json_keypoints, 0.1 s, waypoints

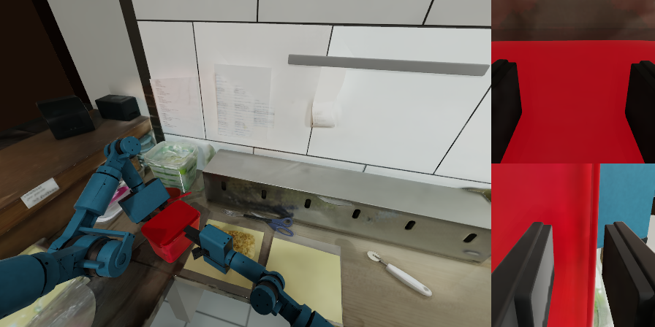R 480 178 115, 52 85 0, 0 0 100, 19. L 553 299 63, -21 -37 -90, 86 -52 1, 42. Base. Camera 58 1 689, 81 0 -58, 0 -100 1
{"right": {"points": [417.9, 75.9, 115.2, 480.5, 178.4, 95.9, 480.4, 178.3, 135.1]}, "left": {"points": [578.6, 343.3, 171.7, 579.6, 283.1, 63.4, 526.6, 315.1, 62.8]}, "base": [0.0, 0.0, 0.000]}

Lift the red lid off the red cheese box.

{"right": {"points": [419.6, 76.4, 116.9, 482.0, 178.9, 101.5, 482.2, 178.7, 133.0]}, "left": {"points": [578.9, 340.7, 171.0, 576.9, 280.5, 62.9, 525.3, 312.5, 63.1]}}
